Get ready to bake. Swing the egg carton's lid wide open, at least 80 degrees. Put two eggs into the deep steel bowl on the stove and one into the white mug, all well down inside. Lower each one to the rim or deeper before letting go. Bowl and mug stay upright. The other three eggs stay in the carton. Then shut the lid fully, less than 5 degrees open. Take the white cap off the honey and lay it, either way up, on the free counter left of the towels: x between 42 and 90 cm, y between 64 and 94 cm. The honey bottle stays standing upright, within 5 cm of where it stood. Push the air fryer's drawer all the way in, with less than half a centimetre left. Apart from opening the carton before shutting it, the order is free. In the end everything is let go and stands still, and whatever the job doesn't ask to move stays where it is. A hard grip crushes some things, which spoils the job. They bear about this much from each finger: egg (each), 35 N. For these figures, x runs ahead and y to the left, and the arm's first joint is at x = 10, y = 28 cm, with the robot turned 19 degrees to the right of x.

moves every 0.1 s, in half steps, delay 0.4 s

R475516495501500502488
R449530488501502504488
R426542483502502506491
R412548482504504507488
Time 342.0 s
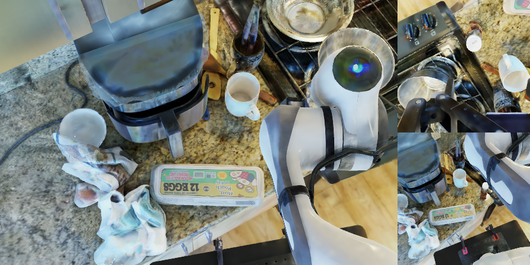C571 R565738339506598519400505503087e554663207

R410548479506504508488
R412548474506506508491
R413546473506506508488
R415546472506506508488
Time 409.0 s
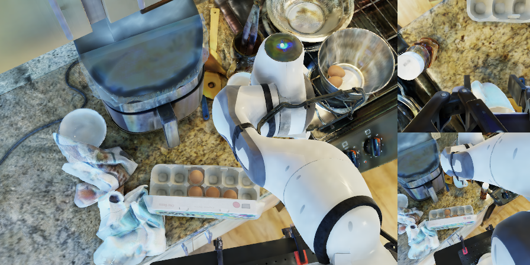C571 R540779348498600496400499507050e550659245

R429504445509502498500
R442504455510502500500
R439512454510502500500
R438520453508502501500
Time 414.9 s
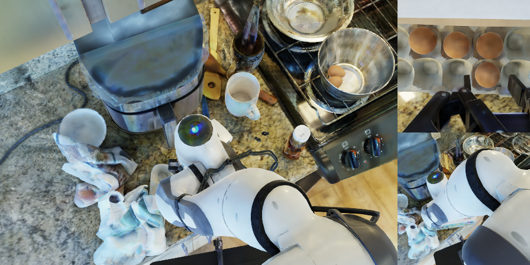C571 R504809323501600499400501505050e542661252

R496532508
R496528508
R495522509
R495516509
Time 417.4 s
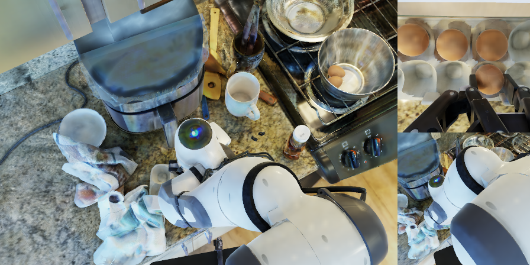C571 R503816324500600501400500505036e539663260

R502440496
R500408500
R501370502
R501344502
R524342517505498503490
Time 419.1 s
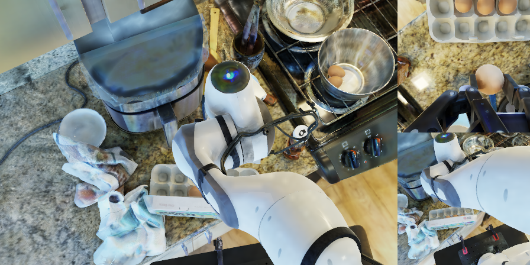C571 R520778339501600500401501510036e549658236

R522506577
R523508582497502500490
R524508586497504500490
R525506591500504500490
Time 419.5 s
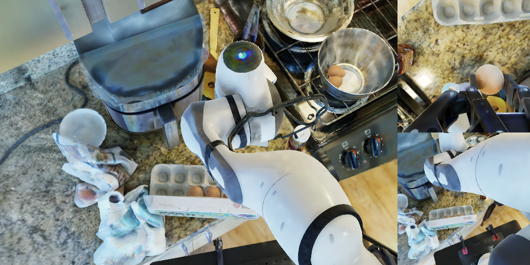C571 R524777348500600501401500515036e548659244

R521506579500504500490
R519506570
R515506563499502498490
R513504557
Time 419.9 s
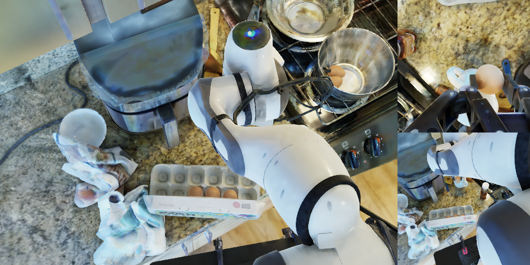C571 R529778360500600500402500520036e547661254

R512502552500502500490
R508502545
R508502538
R504502533
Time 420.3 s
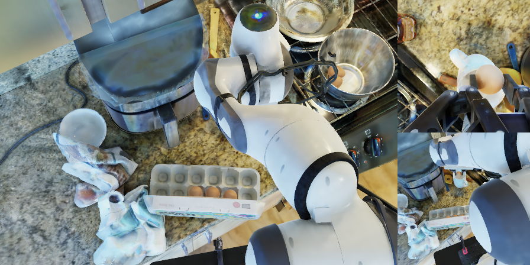C571 R532779368500600500403500522036e547663261

R504502530500500500490
R504502530
R504502530
R502502524
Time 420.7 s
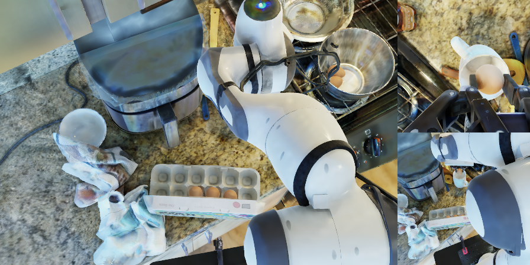C571 R534779373500600500403500524036e547664265

R500502518
R497500513
R498500510
R498500507
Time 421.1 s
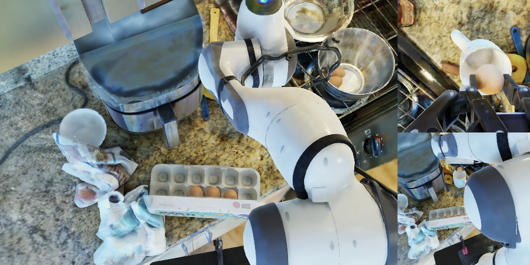C571 R535779376500600500403500525036e547665267

R497500505
R497500503
R496500501
hold
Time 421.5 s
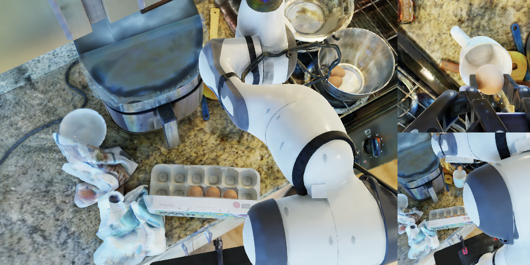C571 R535779377500600500403500525036e547666269

hold
hold
hold
hold
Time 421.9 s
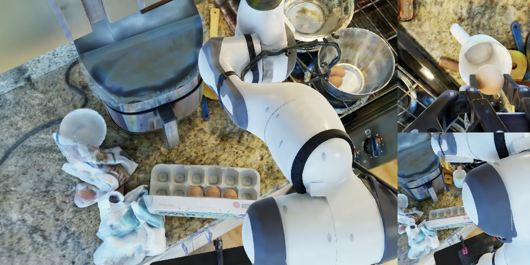C571 R535779378500600500403500524036e547666269

R496526501
R494552505
R494572505
R495580509
R495564509
R495554507
R495544504
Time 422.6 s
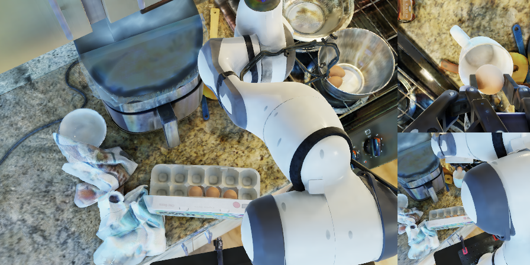C571 R535782378501600499403501524036e546667271

R495538504504502502490
R496534501504502502490
R497526503505502503490
R495522504507502502490
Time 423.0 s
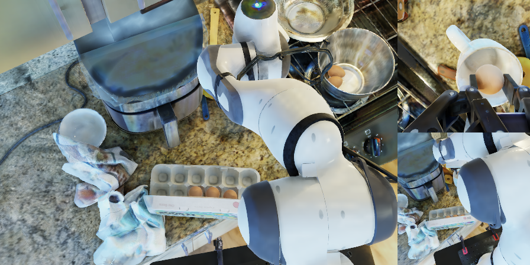C571 R534792378501600497403501523036e546670276

R497520503507502502490
R498522501507502502490
R497524500507502502490
R497524500507502502490
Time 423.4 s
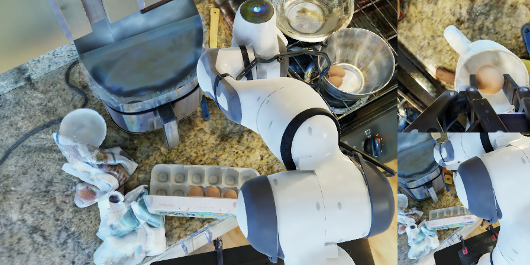C571 R534796378501600497403502524036e545671278

R497518500506502501490
R497510500
R497506500506502501490
R498504501507502502490
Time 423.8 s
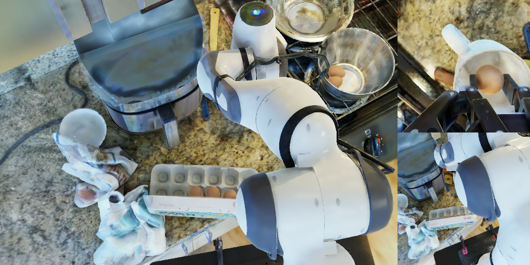C571 R534799379501600497403501524036e545672280

R498504501507502502514
R499504498504502502509
R499502496501502502509
R499498496
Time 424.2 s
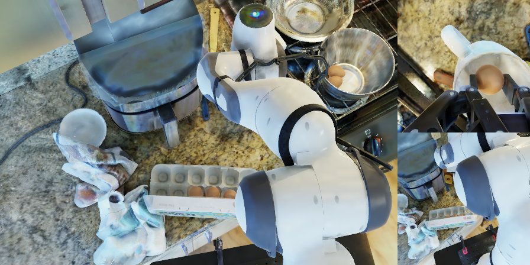C571 R534800379501600497403501524036e545672280

R499496496
R500496497
R500496497
R500496497
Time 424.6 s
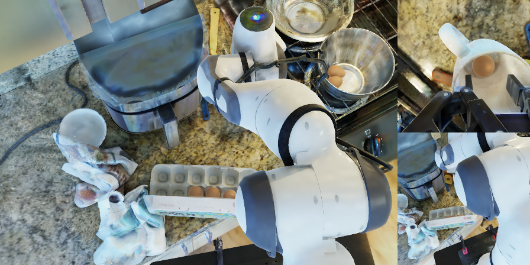C571 R534801379500600499403500524045e545672280

R500496497
hold
hold
hold
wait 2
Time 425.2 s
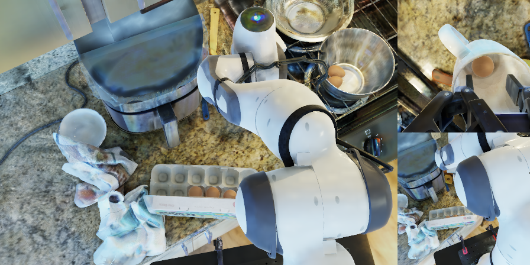C571 R534801379500600499403500524044e545672280

R500484500
R500466500
R500448500
R500436497
R500410487497502500500
R498390481
R493408457497518500500
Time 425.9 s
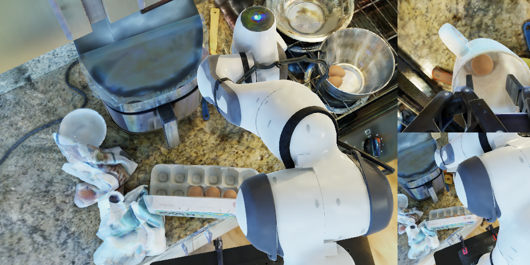C571 R534799379500600500403500524044e545671278

R489432434497534500500
R486464411496544498506
R480486394496548498506
R486496413496534498500
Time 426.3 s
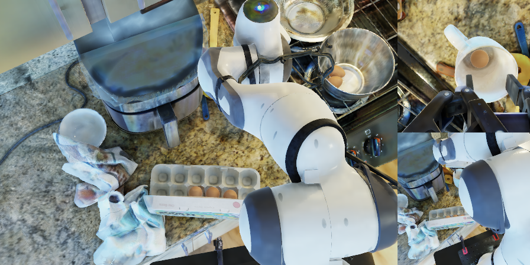C571 R534787378499600501403499526044e546667272

R486494413499536498500
R488492414499538498500
R489494434502532499500
R487492428502534499506
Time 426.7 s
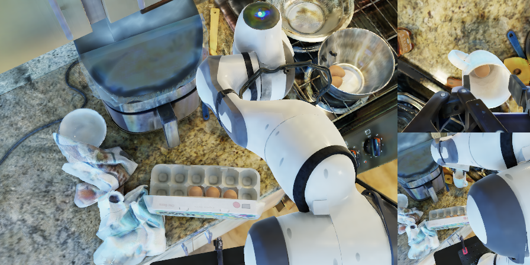C571 R532781367499600500411499546051e547663261

R485492422503538497506
R488492438503530497505
R484490430504534499500
R485488425504538499500
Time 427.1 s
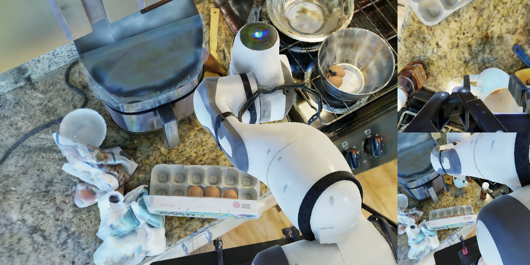C571 R531780354499600498422501563052e548660251

R487490441504532499500
R485490432504534499505
R483488426504538499505
R484490440503532500500
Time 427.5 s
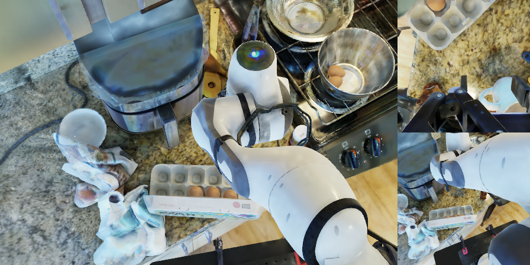C571 R529780345500600497434502575057e549659243

R482488432503534500500
R483486423503540500500
R486488436503532500500
R487486428503534500506
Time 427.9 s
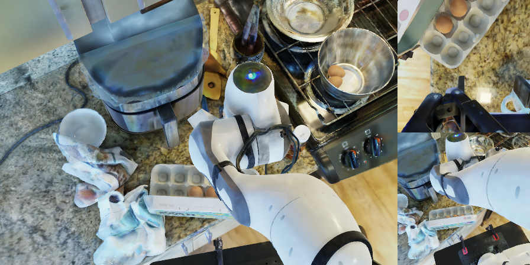C571 R528780334501600497448502586062e550658233

R486484421503538500506
R489484434502532499500
R487482425502534499500
R485482416502540499500
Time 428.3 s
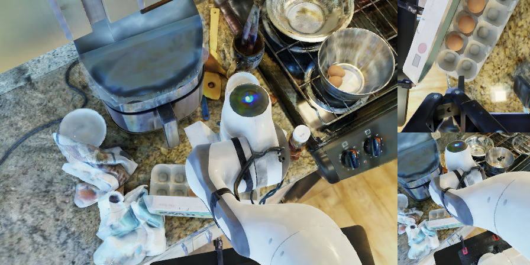C571 R526780323500600498467501594064e551660221

R488482432500532500500
R487494433502532499506
R487504433502536499506
R487528443500528500500
